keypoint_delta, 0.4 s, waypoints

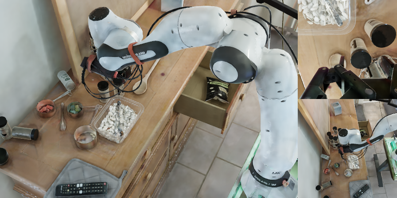R -128 1067 1003, 8 99 10, -88 2 48, 72. Camera 1462, 0 77 64, 100 0 0

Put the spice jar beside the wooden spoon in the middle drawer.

R507546506459503520530498482
